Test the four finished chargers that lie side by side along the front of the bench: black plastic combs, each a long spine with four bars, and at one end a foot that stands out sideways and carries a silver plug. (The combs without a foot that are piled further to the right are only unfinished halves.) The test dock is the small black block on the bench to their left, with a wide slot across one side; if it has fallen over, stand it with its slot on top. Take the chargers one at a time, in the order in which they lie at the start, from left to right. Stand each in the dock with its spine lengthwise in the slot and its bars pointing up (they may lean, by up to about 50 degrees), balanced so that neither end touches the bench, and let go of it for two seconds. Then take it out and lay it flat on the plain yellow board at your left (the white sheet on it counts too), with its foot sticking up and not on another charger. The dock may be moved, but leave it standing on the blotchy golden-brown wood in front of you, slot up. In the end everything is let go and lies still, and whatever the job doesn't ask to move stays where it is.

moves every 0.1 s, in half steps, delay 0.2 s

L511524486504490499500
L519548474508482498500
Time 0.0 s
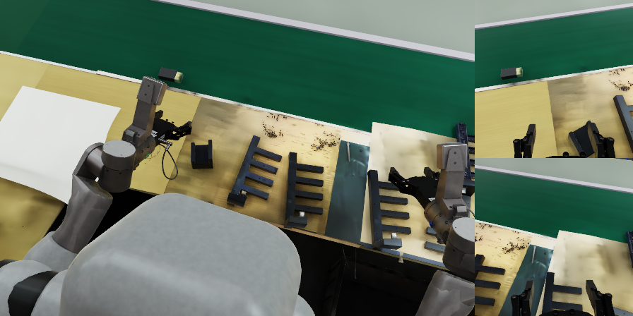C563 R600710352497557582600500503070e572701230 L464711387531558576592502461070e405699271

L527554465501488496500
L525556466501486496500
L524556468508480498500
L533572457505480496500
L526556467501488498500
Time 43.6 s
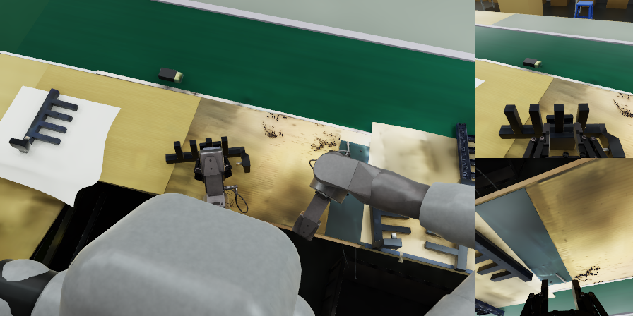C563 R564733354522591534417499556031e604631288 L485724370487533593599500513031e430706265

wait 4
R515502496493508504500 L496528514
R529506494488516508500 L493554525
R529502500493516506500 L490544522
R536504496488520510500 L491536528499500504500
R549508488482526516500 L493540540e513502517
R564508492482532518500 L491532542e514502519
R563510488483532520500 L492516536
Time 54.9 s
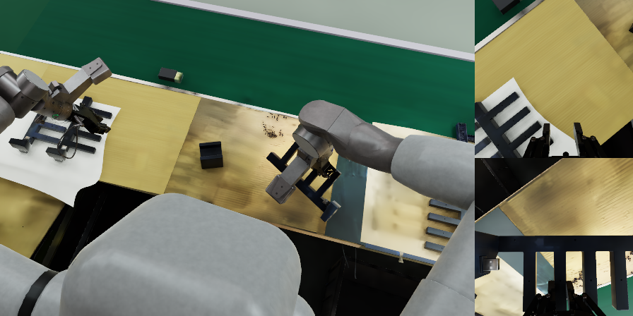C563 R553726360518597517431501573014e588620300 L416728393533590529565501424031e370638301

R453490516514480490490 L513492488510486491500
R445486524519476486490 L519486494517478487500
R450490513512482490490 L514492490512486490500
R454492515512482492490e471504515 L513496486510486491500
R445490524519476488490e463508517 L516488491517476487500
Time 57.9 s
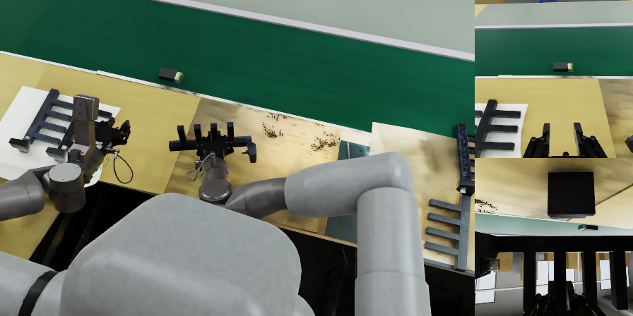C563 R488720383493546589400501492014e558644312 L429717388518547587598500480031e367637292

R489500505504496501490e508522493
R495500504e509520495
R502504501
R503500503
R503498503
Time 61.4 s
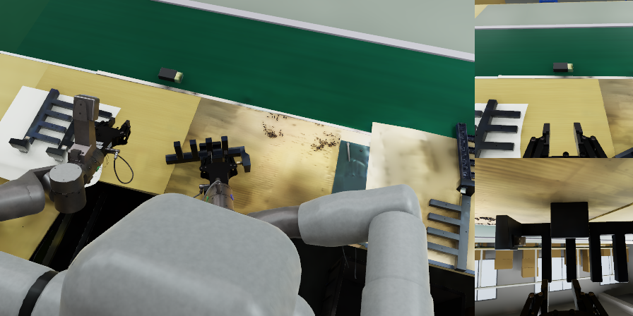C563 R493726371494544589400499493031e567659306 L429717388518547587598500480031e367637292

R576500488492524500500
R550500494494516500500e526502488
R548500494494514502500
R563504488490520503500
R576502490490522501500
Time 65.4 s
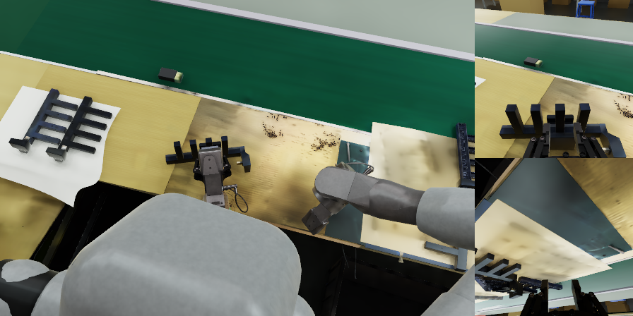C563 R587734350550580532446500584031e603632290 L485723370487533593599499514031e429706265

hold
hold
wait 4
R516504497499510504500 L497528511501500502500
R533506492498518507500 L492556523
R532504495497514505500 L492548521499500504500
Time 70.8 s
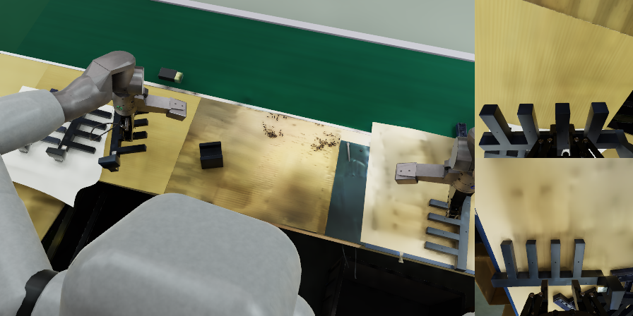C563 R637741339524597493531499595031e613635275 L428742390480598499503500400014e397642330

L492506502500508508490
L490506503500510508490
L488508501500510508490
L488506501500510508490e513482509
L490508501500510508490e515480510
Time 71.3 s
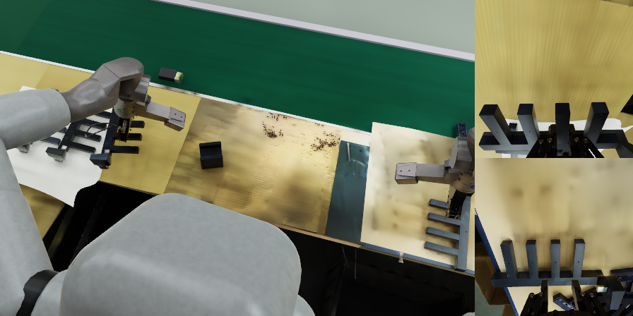C563 R637741339524597493531499595031e613635275 L424744391471596503492501400014e400640332

L487504504501510510490
L492504502500506506490
hold
hold
hold
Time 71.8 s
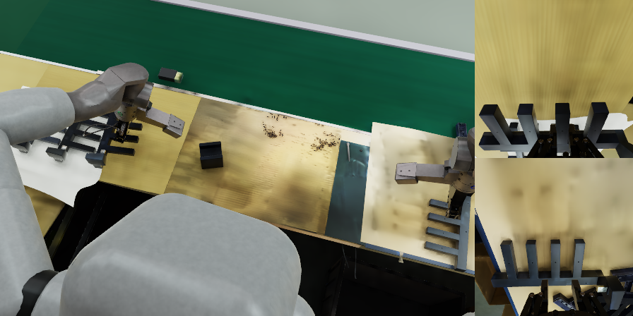C563 R637741339524597493531499595031e612635276 L422745392466594505487500401014e402638334

hold
L492504502502508506490
L483506505503512510490
R507530496 L484528503503514510490
R514558490498498501500 L487544504503512510490
R510550483 L491536496500506506490
R508546485 L494528495
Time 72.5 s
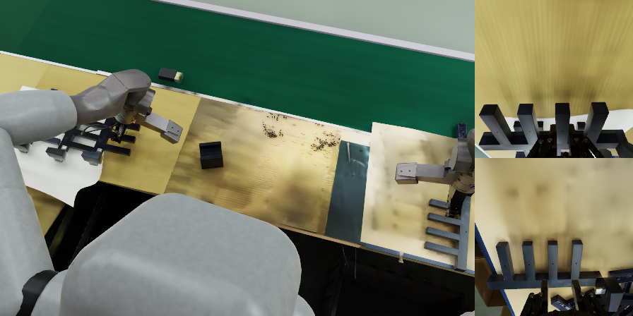C563 R638744340524597494530498595031e612636276 L419748393461592510479502402014e403639334

R512554490 L498530501
R509554487 L501522498500500500519
R507542490 L502508499500500500519
R503522495498500501475 L502502501502500499515
R501510496498500501475
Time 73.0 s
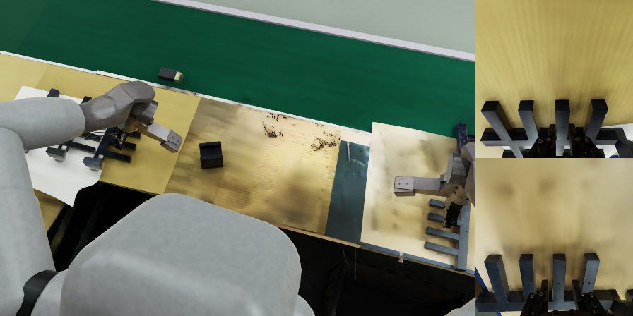C563 R641755337524597493530500596031e610643279 L418755393459591510477501403023e405643335

R499504496499500502485
R499504496498500501493
R497504497498500501493
R497504497498500501493
R496504495 L508472498
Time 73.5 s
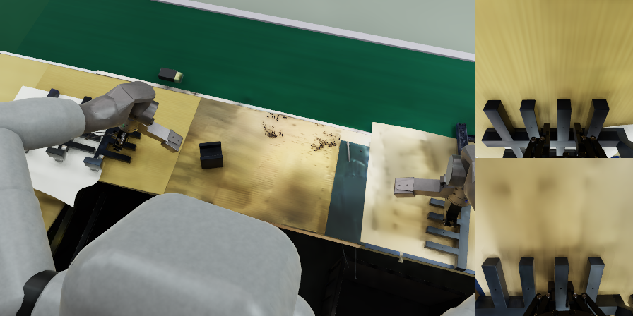C563 R641757337523597492530500596014e609644280 L418755393459591511477502403031e405643335

R497502497 L515442496
R497502497 L515448500
R497470497 L512456499499490488500e489466497
R497436497 L510454493494478479500e478466490
R484426515506506505490 L506458505498478480500
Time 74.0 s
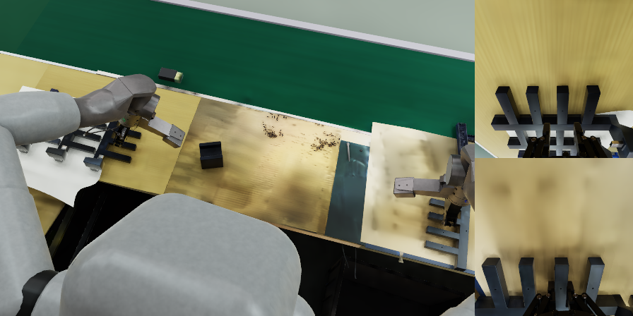C563 R640757337523597491529502596014e609644280 L421747392461592510479501402031e403638334

R464436525510512512490 L505476503501480481500
R448446528511512516490e514484477 L502486499499480484500
R475464520507508508490 L501492502499488490500
R466478520507508510490 L501492502501490489500
R450482521508514514490 L503492497500486485500
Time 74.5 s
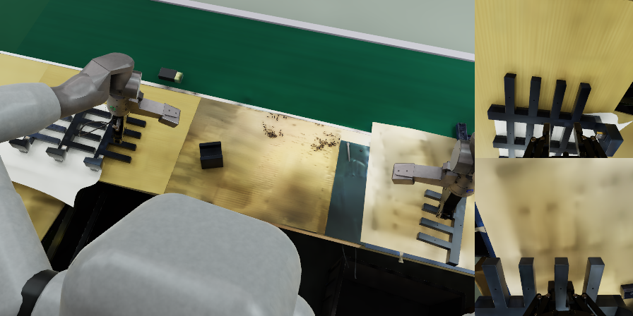C563 R631744338514599493535502594014e613637275 L422740391475597502496501400031e397635331

R437478527511514518490 L503490497499482484500e482492487
R462482519509510510490 L502494499501488489500
R462482519509510510490 L495490504504488491500
R448482523510514514490 L499490498502484485500
R438480529511514518490 L502488499501482483500
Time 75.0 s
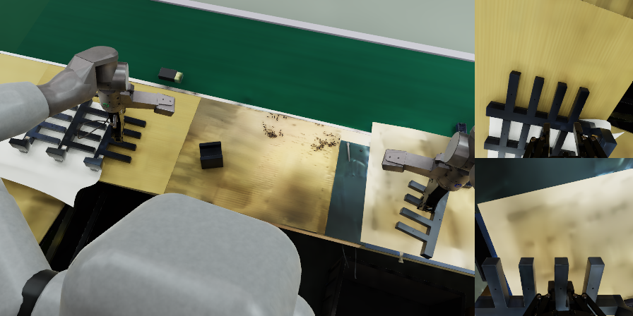C563 R618741342501600497543502590014e614637273 L423739390486599500508501400031e394634329

R461488518507510510490 L502494499501488489500
R463488517509510510490 L504494499503488489500
R447486520510514514490 L505492496502484485500
R434482523511514516490 L501490498504482484500
R461488516509510510490 L500494500504490491500
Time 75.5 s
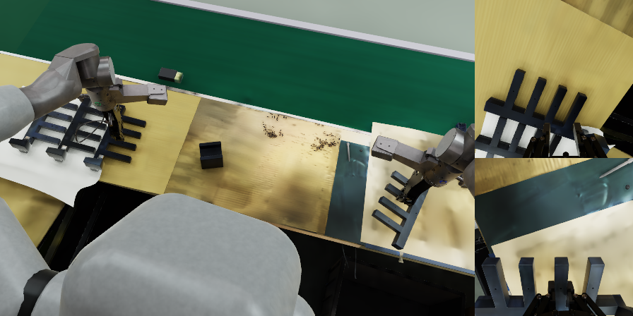C563 R604738347489599505552501585014e615638271 L424736390499600501521501402031e389635325

R461488518509510510490 L503494497503490489500
R450488521512514513490 L505492496504484484500
R434484523515514514490 L501490498506482484500
R462490513509510510490 L501494498504488491500
R460490514509510510490e502520487 L503494497504488491500
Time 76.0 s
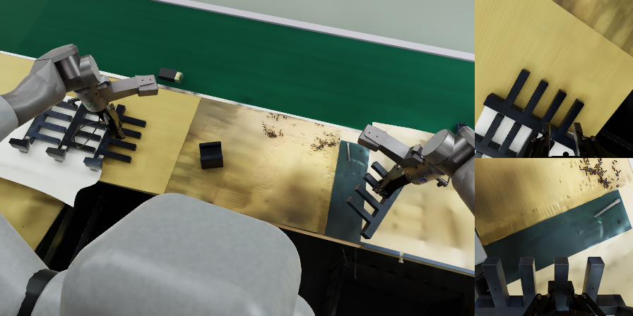C563 R589736352478596516561501579014e615640268 L425734390511599505534501406031e383636319

R448488521512514511490 L505492496506486486500
R431488522513514515490 L501490496506482484500
R460492514509508510490 L501494498504490491500
R462492513511508509490 L501494498505490490500
R450488521514514511490 L504492499509484487500
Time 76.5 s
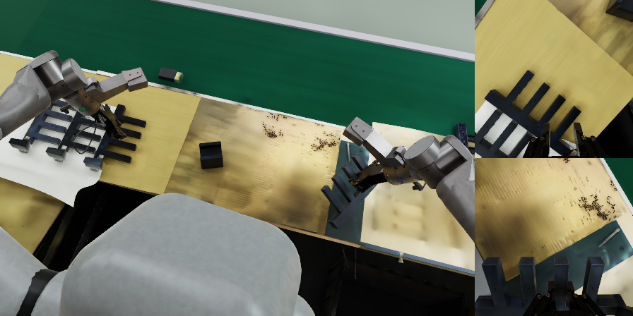C563 R575734356470591527568501573014e616645266 L425732390521597511546501411031e378637313

R433488520515514514490 L501490496508482485500
R458492512509508508490 L503494495504490491500
R458494512510508507490e496528493 L501494498506490492500
R445488524515514510490e492536494 L504490499509484489500
R426490519517514514490 L503490495509482487500
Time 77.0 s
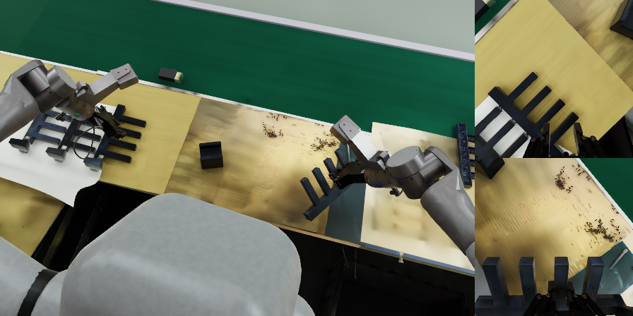C563 R562732360465585539575501566014e615649264 L426730390528594520556501417031e374637307

R453494512509508508490 L503494495505490490500
R456496513510508507490 L503494497508490491500
R447490524517514510490 L504492499509486489500
R425492520516512512490 L503492495511484486500
R451496512509506508490 L501494496506490492500
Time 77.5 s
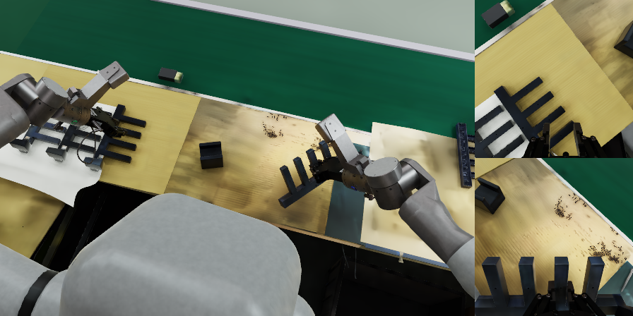C563 R549730365463576554582500557014e613656264 L427728390534589531566501425031e371637301

R454494513510508507490 L500496494507488494500
R447490524517514508490 L504490499512484490500
R428492519517512510490e469554509 L503492495511484488500
R451496510510508507490e476542503 L502498493506490492500
R461498509508506506490 L502500493505492494500
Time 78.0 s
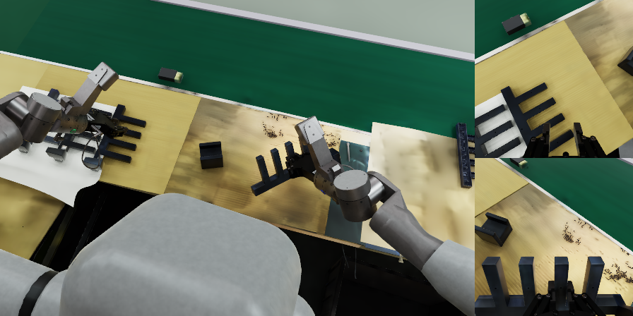C563 R534729369464565566587500548014e609664266 L427725390537582544576501435031e368636295

R469496515511508503490 L503498495507492494500
R467494514509508504490 L501498496505492496500
R474498510507506504490 L501500496503492497500
R480496510507504502490 L503498497503494497500
R488498508504504501490 L501500496503496497500
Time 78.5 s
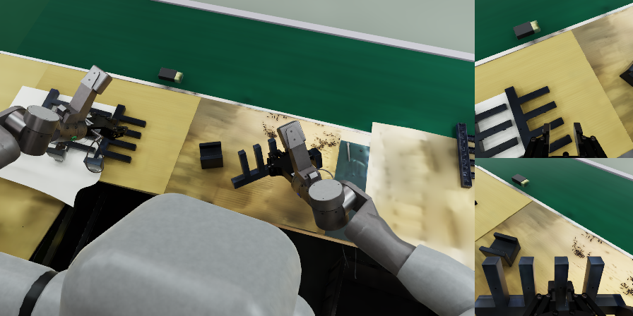C563 R523728372465557574591501542014e603672268 L427723389536577552581501442031e367635292

R488496508504504501490 L501500496
R490496509504504501490 L501502496501498498500
R490498509504502501490 L501500498501496498500
R490498509504502501490 L499502496501496498500
R494498508 L501500498
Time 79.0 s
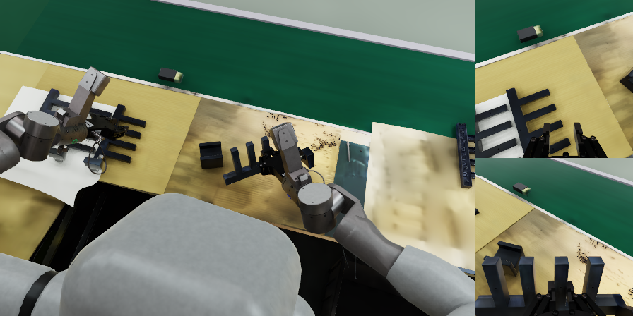C563 R520728373466555577592501540014e601674269 L427723389536575555583501444031e366635290

R497496505
R504496505e496508495
R504498505e496506495
R503498503
R504496505
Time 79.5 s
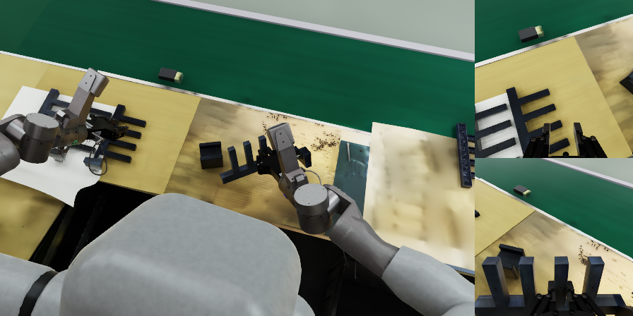C563 R519728373466554577592501540014e600676269 L428723389537575556583500445031e366635290

R504496507
R504496505
hold
hold
hold
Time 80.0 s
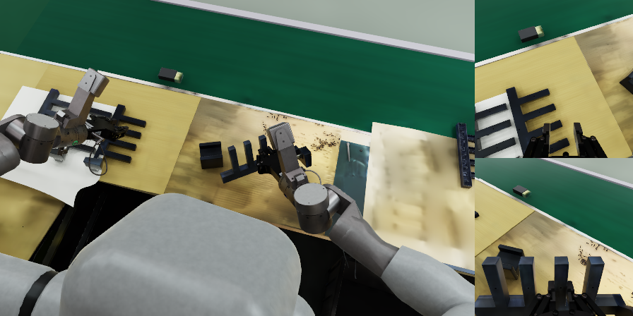C563 R519728374466553578592500539014e599677269 L428723389536575556584500445031e366635290

hold
R473498508509506504490
R448496515516512506490
R424504510515512508490
R422504510517514508490
R430504510515512508490
R428508509515510508490
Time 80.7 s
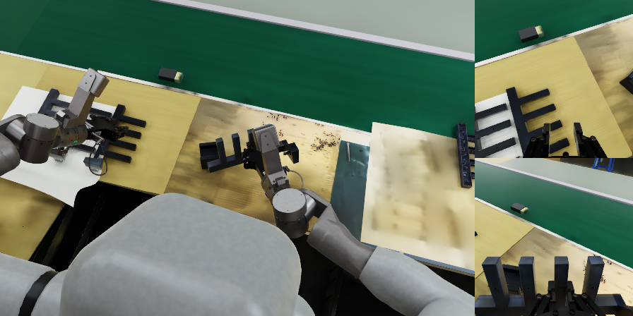C563 R510725378473542586595499531014e590683272 L428723389536575556584500445031e366635290

R431506514518514505490e414546504
R430506510514512504490e415542502
R431514508514512506490
R431516512518514505490
R433524505513512502490
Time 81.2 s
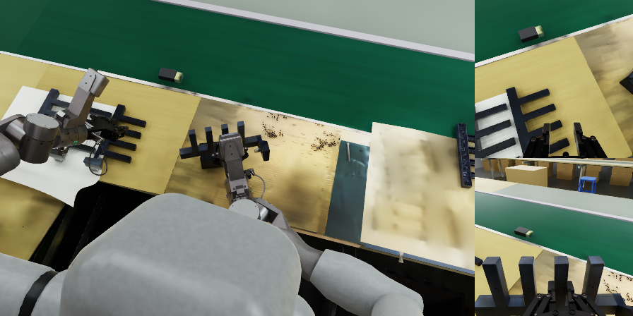C563 R492724383483523596598500518014e569693275 L428723389536575556584500445031e366635290

R456544492507506502490
R482568482
R496570480
R497550482
R497524490
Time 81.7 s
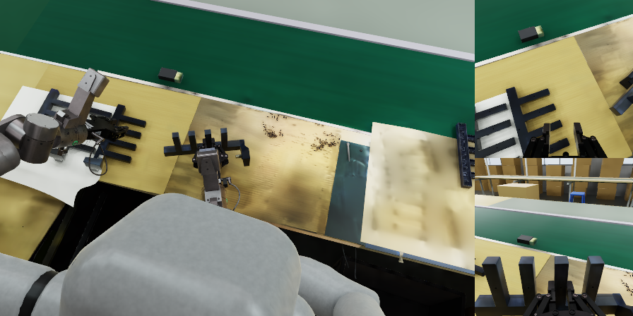C563 R483733383488516598599500512014e555696276 L428723389536575556584500445031e366635290

R498512494
R497504497502500499518
R497504497502500499518
R499506496500500500515
R501504498
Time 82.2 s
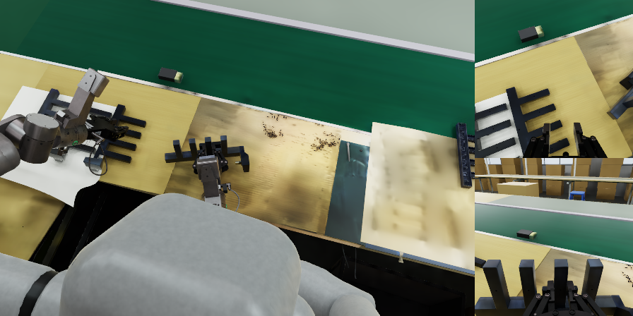C563 R483737382488516598599500512022e553697275 L428723389536575556584500445031e366635290

hold
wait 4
R503482476
R506466450
R503474460
R525480472496496501500
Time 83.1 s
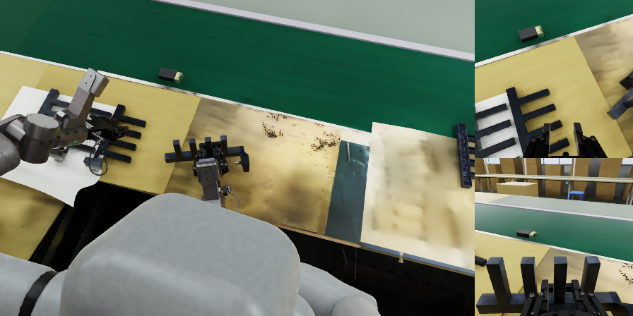C563 R484735378488516598599500512031e556697273 L428723389536575556584500445031e366635290

R552476477494494500500e572498467
R568470476496494499500e582494461
R544482485
R543486490496496499500 L513496494506494498500
R555482488494492500500 L526492490509488495500
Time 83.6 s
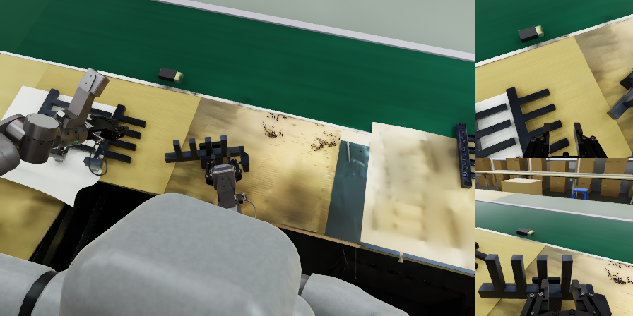C563 R492729371485519597599500516031e570697266 L428723389536575556584500445031e366635290

R577476492495492497500 L536496481507488494500
R549482498 L523498487503494497500
R549482498498496499500 L531496485507492496500
R558480491496492499500 L539492484513484494500
R579476494495492497500e566464462 L555494474510486491500
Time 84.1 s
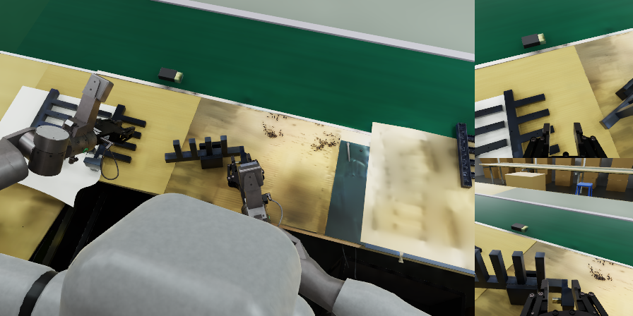C563 R504726368479524595598500521031e584692262 L432721387533569564589501453031e366635290

R549482498e538480472 L538498479505492494500
R551484496498498499500 L538498481507490496500
R557484490493492498500 L544494481513484494500
R571482494494494495500 L557496473513486494500
R572474496497494497500 L561498472513482494500
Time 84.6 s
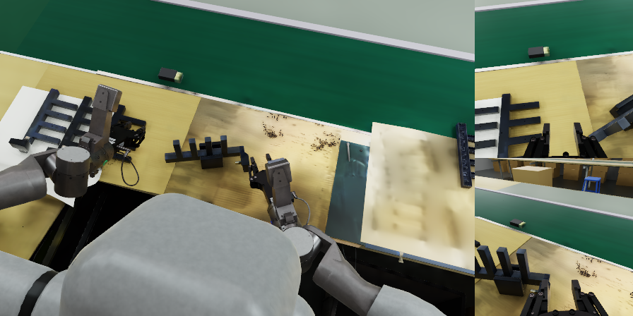C563 R518723365473529592596501528031e596685255 L441718384526560576594501467031e368637295

R571476492495492497500 L568496470517480493500
R560480497 L559500472511488495500
R549482498499496496500e525470472 L558508471512486497500
R546482495498494499500 L563502473520476496500e577594563
R539488497 L557510475510488497500e555582532
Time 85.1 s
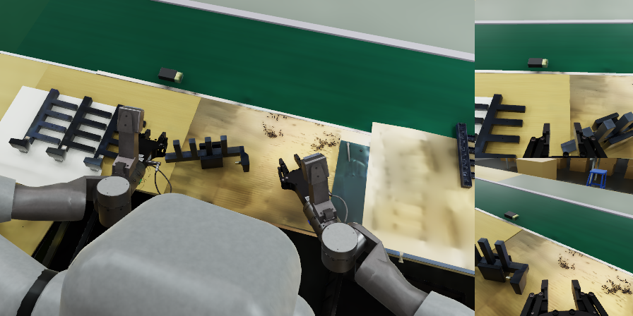C563 R533719363469533589594500533031e608673249 L453715379514547587599501484031e377648308

R529492498498498499500 L553516476510486497500
R524490495 L553510480518476499500
R523490500 L530522475512470497500e579726298
R515490500499498498500 L513542473509460502500e606694307
R511492501 L507556473507460502500e621646336
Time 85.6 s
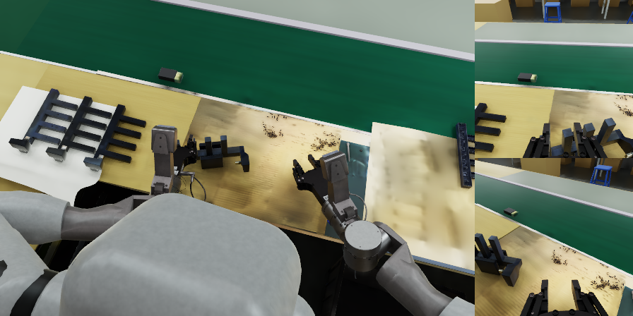C563 R541717362467536587593500536031e612668244 L471712375510533594599499490031e390674306

R513490502 L521564471500472500500
R509492502 L532536482502486499500
R505494503 L529522494502494499500e557526460
R502494501 L524522497e545518460
R502494501 L516522497
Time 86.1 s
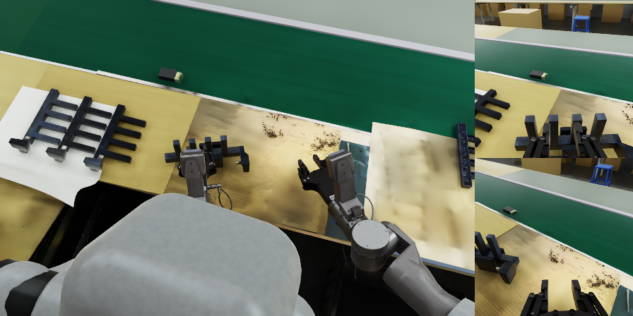C563 R544717362466537587593499537031e613666243 L478719370490525596599499511031e412701280

R502494501 L514516498498498501500
R501494502 L512512499e532510468
R501494502 L513508500e536510458
R501496502 L507518496498496501500
R502498501 L508514498
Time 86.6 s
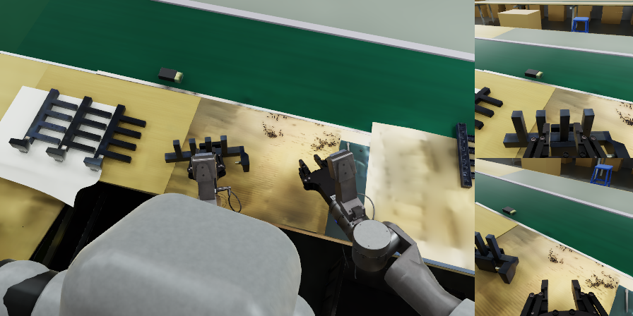C563 R544716361466536587593499537031e613665243 L483722370489525596599499511031e420704273

R502498501500498500500 L508512500
L506504500e523504470
Le518502470
L497510497
L498504499
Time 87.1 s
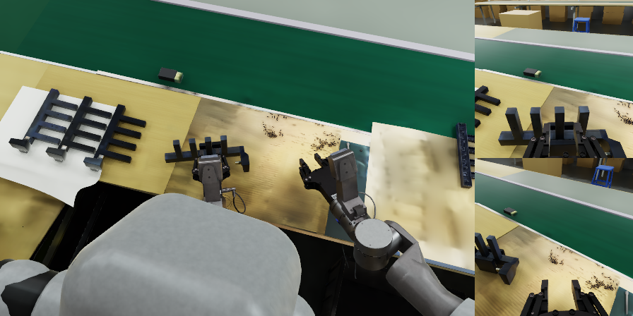C563 R544715362465536586593499538031e613665243 L485723370488524596599500512031e425705269

hold
hold
hold
L498528513499500502500
L496554528
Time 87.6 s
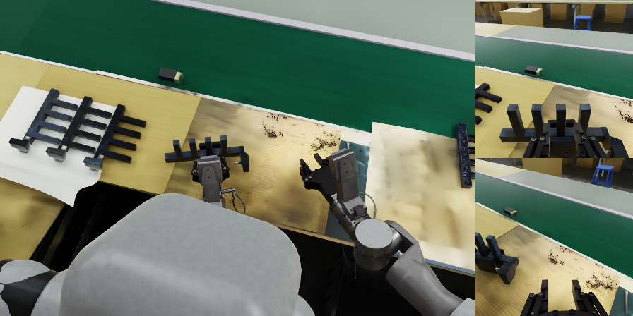C563 R545716362465536586593499538031e613665243 L484724370488525596599500513031e426705267

L493546525499500502500
L492536531499502502500e516502497
L493540542e522502504
L488536539
L492518538
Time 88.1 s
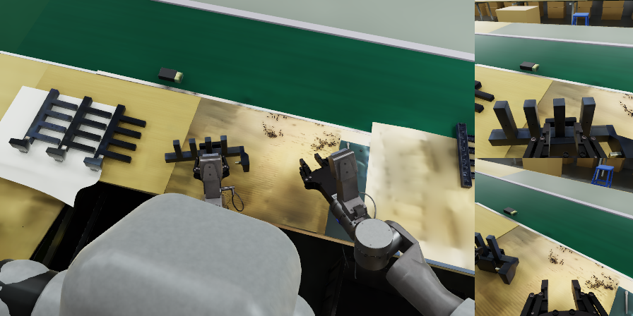C563 R545716362465536586593499538031e613665243 L484734376489526596599501511031e428706269

L498502523501500502475
L498500509501498502475
L501500502500500500485
L500500500500500500494
L500500500500500500494
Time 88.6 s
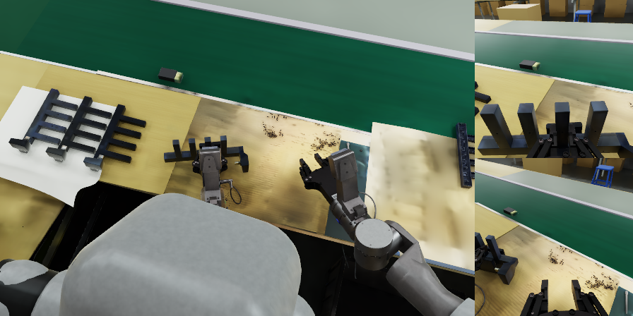C563 R545716362465536586593499538031e613665243 L482737382488526596599502512014e430706271

L498500501500500500494
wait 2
L498468509
L498434515
L493426519493510498490
L486438517484520496490
L476458511480526497490
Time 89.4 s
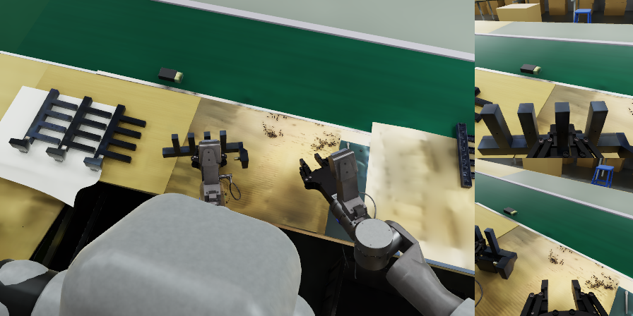C563 R545716362465536586593499538031e613665243 L482731383490529595599503510014e428705272

L477472507479528498490
L474482503478528502490
L474482505480528502490
L474482505480528504490
L474482505479526506490
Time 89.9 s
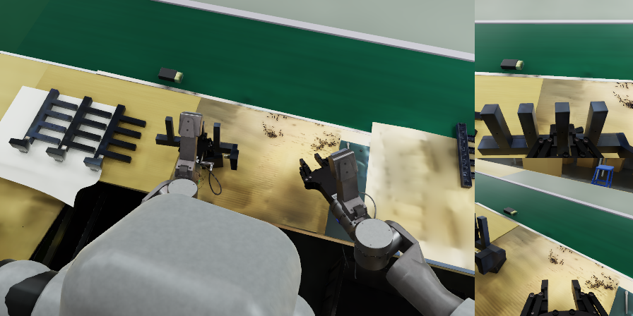C563 R545716362465536586593499538031e613665243 L479726385513549586599502484014e413702274

L476480509479526508490
L476480511481528508490
L474482512482528509490
L474484510481528512490
L472488512481528514490e444440573
